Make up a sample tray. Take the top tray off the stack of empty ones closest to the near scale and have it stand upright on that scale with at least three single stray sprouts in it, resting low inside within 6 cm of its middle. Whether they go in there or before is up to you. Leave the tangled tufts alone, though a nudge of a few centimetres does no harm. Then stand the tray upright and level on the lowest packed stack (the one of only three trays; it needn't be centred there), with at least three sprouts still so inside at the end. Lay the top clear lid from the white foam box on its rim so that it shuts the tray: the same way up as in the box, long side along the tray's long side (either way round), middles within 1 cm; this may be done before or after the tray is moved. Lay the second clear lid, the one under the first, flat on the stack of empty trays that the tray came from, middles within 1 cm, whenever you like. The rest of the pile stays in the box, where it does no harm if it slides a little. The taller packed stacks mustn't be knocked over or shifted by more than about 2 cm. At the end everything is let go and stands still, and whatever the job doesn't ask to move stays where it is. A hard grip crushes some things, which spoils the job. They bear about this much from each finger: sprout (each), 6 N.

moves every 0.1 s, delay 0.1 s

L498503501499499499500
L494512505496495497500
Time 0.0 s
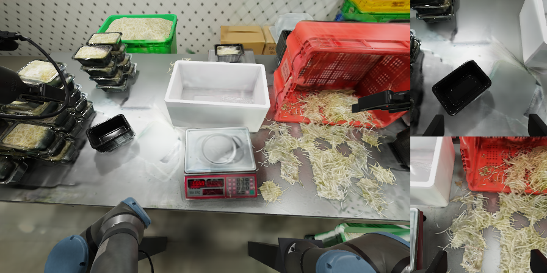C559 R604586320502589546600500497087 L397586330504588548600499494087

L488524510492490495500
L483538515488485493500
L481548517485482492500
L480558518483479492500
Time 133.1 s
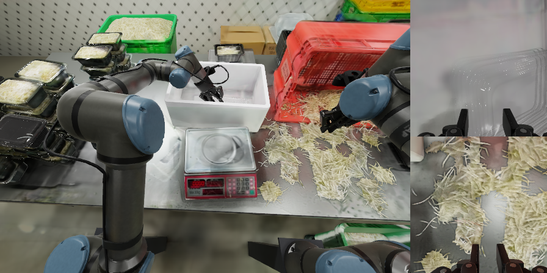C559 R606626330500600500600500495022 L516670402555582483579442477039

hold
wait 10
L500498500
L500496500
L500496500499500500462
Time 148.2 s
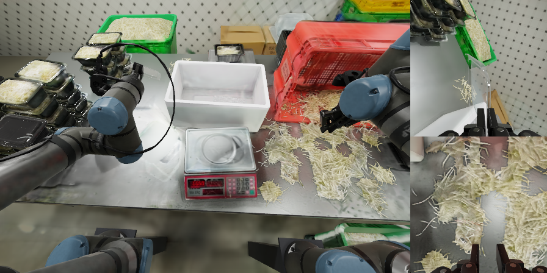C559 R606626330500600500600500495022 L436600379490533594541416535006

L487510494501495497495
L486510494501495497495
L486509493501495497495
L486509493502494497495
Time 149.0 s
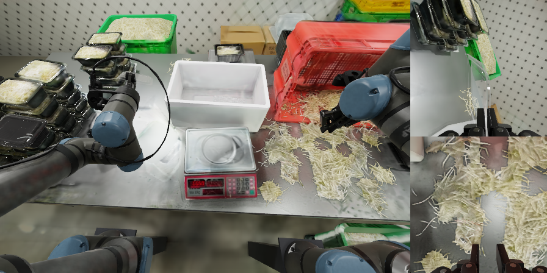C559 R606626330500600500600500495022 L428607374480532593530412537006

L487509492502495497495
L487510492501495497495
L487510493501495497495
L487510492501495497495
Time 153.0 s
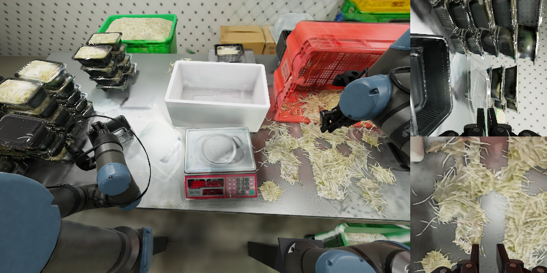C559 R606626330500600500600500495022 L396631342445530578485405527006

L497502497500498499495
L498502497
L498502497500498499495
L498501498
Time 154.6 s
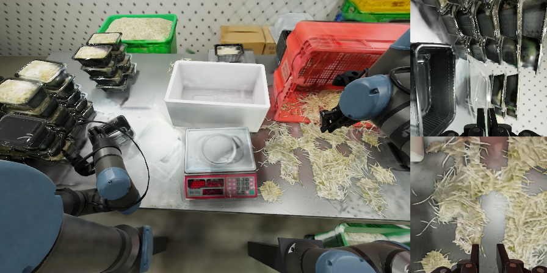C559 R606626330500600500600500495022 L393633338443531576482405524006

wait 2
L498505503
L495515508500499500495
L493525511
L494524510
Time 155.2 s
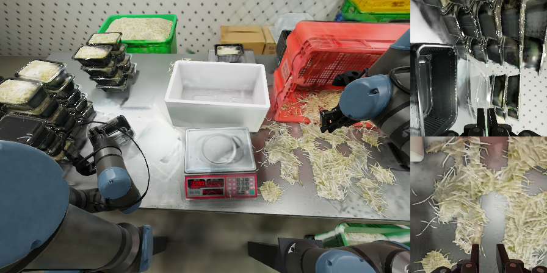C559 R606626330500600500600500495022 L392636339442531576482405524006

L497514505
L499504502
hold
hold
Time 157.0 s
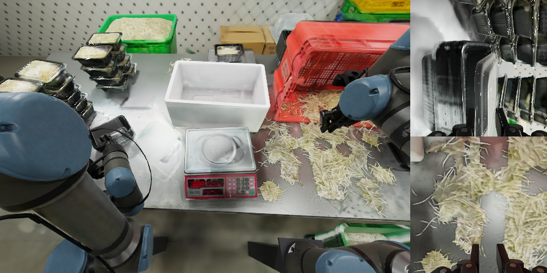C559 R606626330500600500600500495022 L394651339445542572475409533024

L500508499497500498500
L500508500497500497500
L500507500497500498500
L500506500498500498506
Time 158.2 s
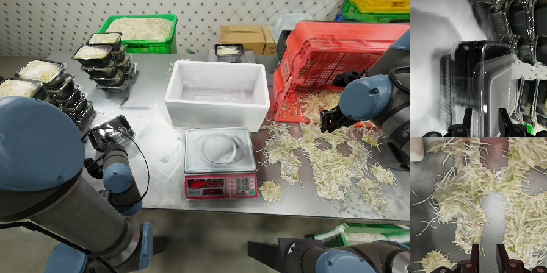C559 R606626330500600500600500495022 L394657338447551568469414540031

L500503500498500499500
L500504500
L500504500498500499500
L500503500
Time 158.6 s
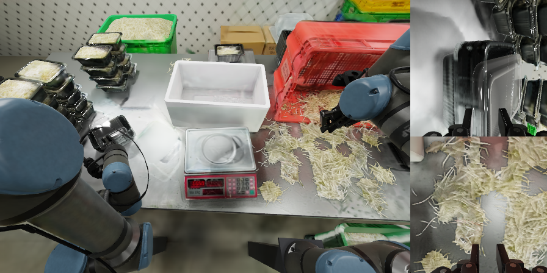C559 R606626330500600500600500495022 L394658338448552567468415541031

L500503500498500499500
L500503500
L500503500499500499500
hold
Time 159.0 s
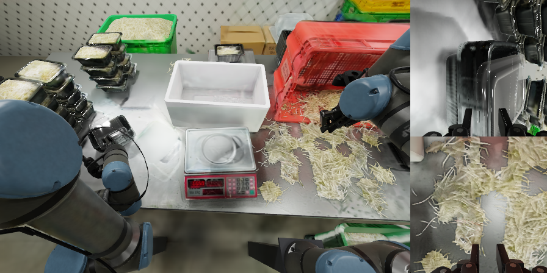C559 R606626330500600500600500495022 L394659338448554566467416543031

hold
hold
hold
L499501501500500500495
L499501501500500500495
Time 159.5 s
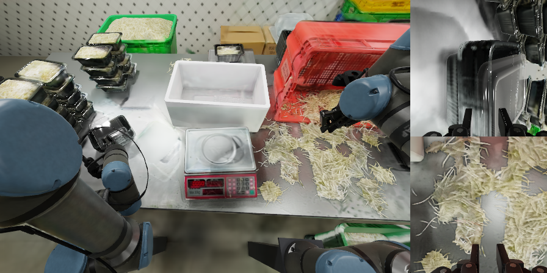C559 R606626330500600500600500495022 L394660338449554566467416543031

L498501502500500500495
L498500503
L498500503
L499501503
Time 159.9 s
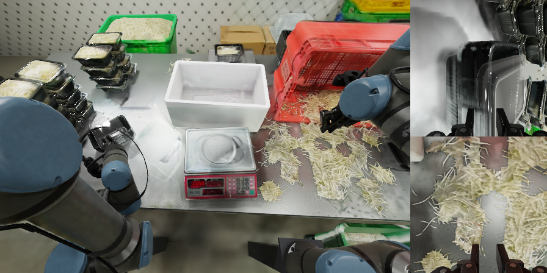C559 R606626330500600500600500495022 L393660339449554566467416543026

L498501503
L498501503
L499500501
L501500500
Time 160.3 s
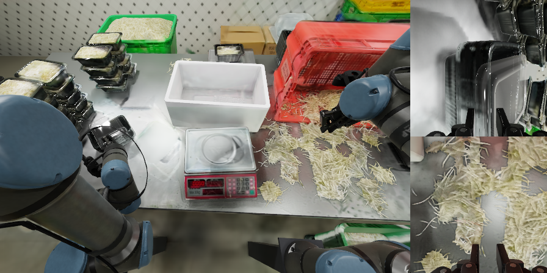C559 R606626330500600500600500495022 L393660340449554566467416543026

L502500499500500500492
L502501498500500500492
L501501499500500500485
L500500499500500500493
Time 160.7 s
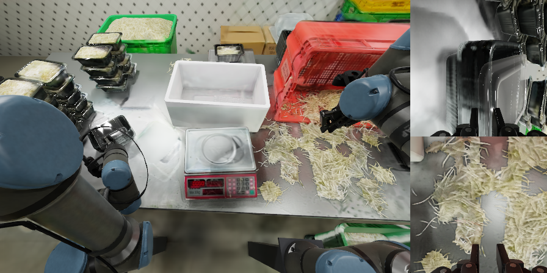C559 R606626330500600500600500495022 L393660339449554566467416543018

L500500500500500500493
L500500500500500500494
hold
hold
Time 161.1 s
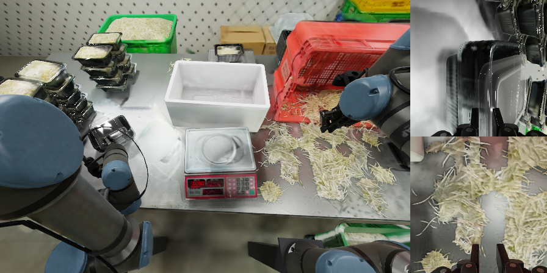C559 R606626330500600500600500495022 L393660339449554566467416543017

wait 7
L501500499
hold
L502500498
L502500498
L502500497
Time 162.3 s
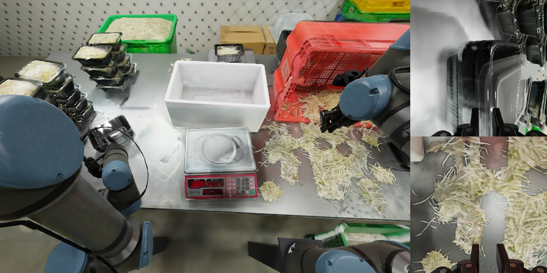C559 R606626330500600500600500495022 L393660339449554566467416543017

L502500497
L502500497
L502500498
hold
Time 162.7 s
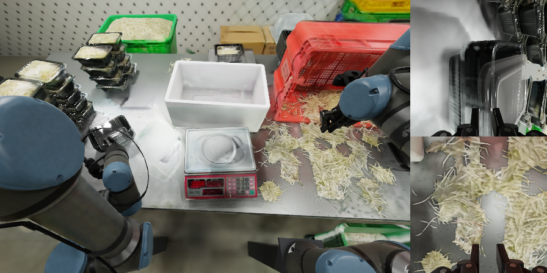C559 R606626330500600500600500495022 L394660338449554566467416543017

L501501499
L500501499500500500514
L500501499500500500506
L500500500500500500506
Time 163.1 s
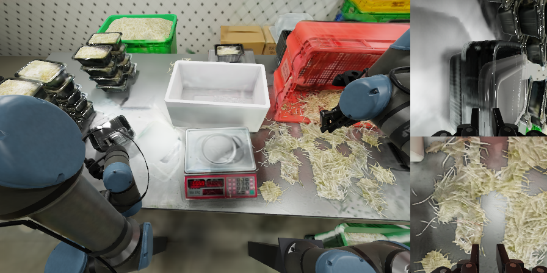C559 R606626330500600500600500495022 L394661338449554566467416543022

L500500500500500500495
hold
hold
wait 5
L500500501500500500512
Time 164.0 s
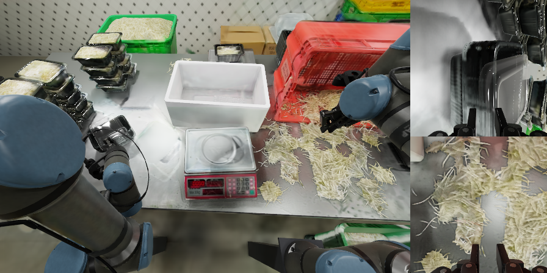C559 R606626330500600500600500495022 L394661338449554566467416543022

L500500500500500500512
L500500500500500500511
hold
hold
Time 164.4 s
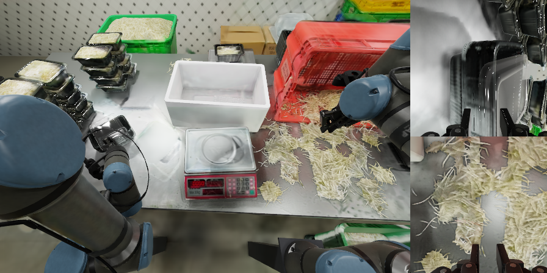C559 R606626330500600500600500495022 L394661338449554566467416543034

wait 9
L504496497497500498513
L507493493495500496513
L510490490494500495513
L509491490494500495500
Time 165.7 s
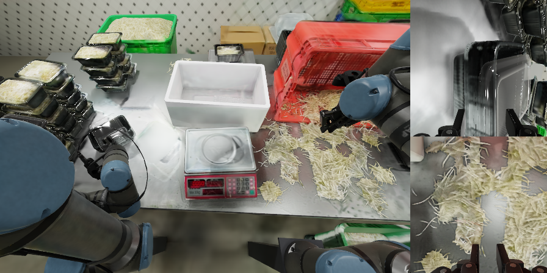C559 R606626330500600500600500495022 L396659336450559564464419546047

L507493492495501496500
L505489496495501496512
L504488499495500496512
L505483500494500495511
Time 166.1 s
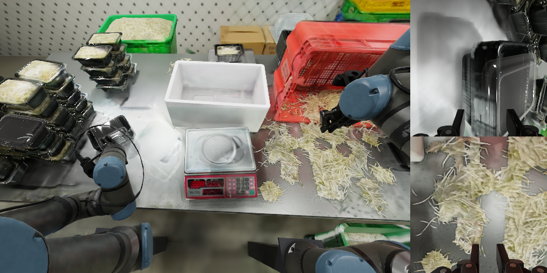C559 R606626330500600500600500495022 L398657333454566560460424552053

L505484499494500495500
L505483499494500495500
L503486499495500496500
L502485500495500496510
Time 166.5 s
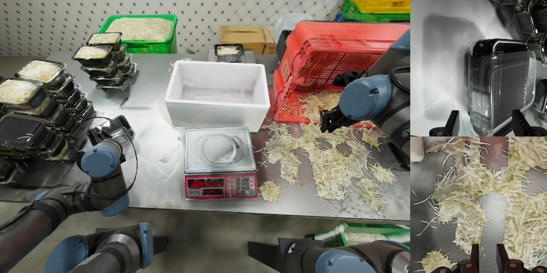C559 R606626330500600500600500495022 L400651333458573554456431558059

L501485500495500496510
L502482501495500495510
L502483501495500495500
L502483501494500495500
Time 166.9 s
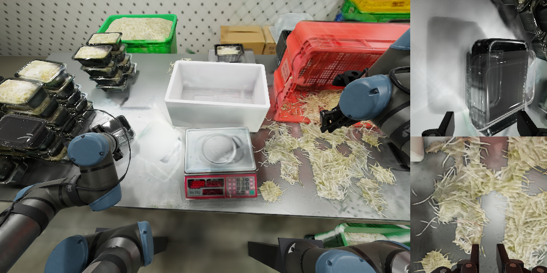C559 R606626330500600500600500495022 L400646332462578549452438562069

L501483501494500496500
L500488500496500497500
L500488501497500497509
L499487501496500497509
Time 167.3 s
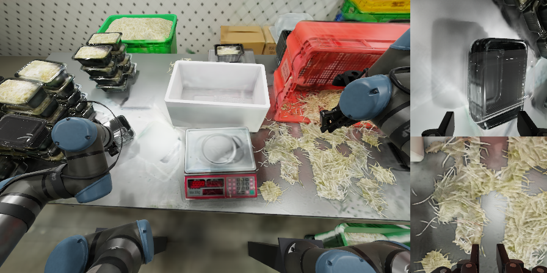C559 R606626330500600500600500495022 L401641332466583544449444566069

L499482502495500496508
L499483502495500496500
L499483502495500496500
L499483502495500496500
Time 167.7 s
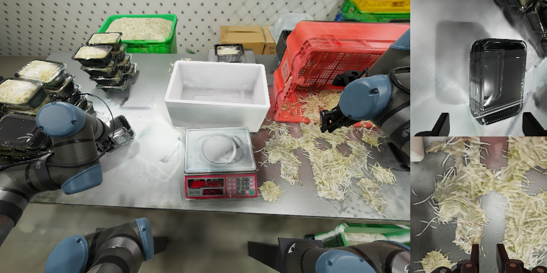C559 R606626330500600500600500495022 L401635333470587539447451569078

L498484502495500497500
L499484502495500496510
L499484502495500496510
L499483502495500496509
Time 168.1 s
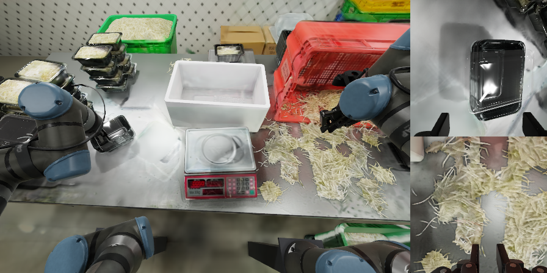C559 R606626330500600500600500495022 L400629333475591533444459572088

L499483502495500496500
L499484502495500496500
L498483502495500496500
L498485502495500496500
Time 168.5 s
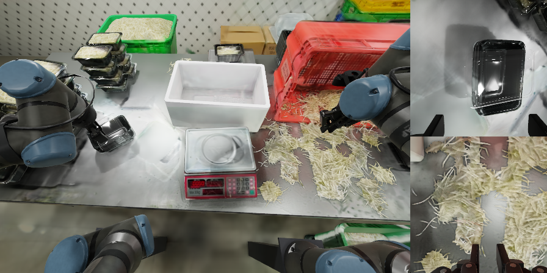C559 R606626330500600500600500495022 L400623334479594527442466574087

L499490501497500498500
L500496501
hold
hold
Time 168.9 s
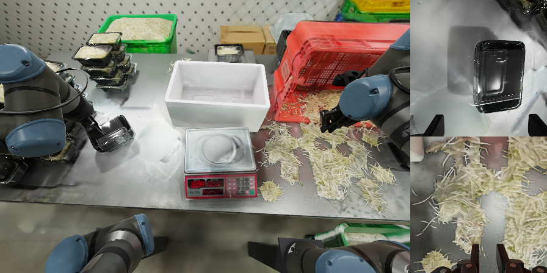C559 R606626330500600500600500495022 L399621334481595524442469575087

hold
hold
hold
hold
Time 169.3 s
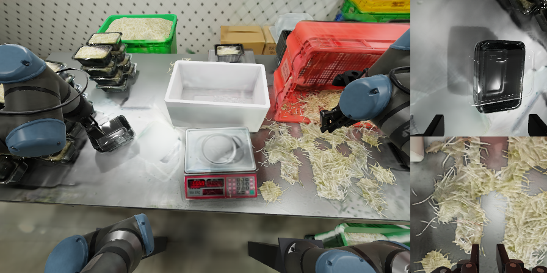C559 R606626330500600500600500495021 L399621334481595524442469575087

hold
hold
hold
hold
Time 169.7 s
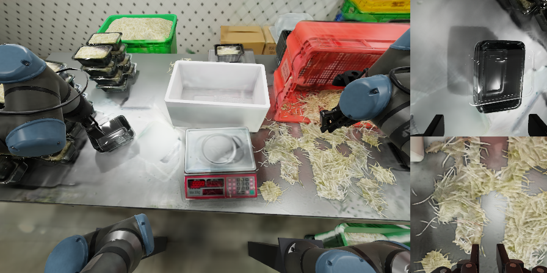C559 R606626330500600500600500495021 L399621334481595524442469575087

hold
hold
hold
hold
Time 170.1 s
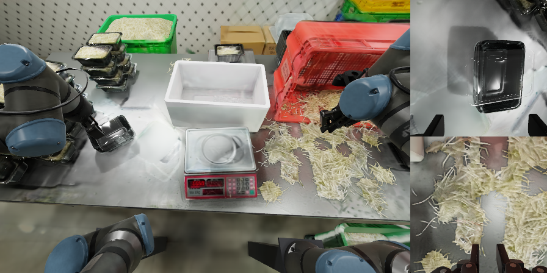C559 R606626330500600500600500495021 L399621334481595524442469575087

done
